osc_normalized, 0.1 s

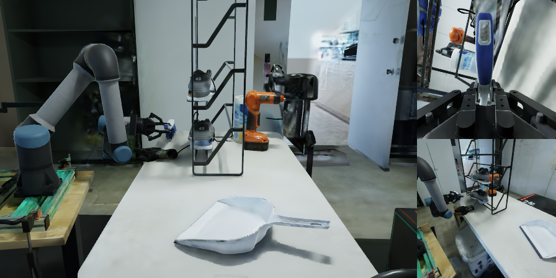R 503 224 76, 99 -11 -9, -11 -26 -96, 19. Camera 462 -1319 447, 14 95 -27, 99 -15 0

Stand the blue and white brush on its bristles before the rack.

[-0.001, 0.000, -0.004, 0.000, 0.000, 0.000, 1.00]
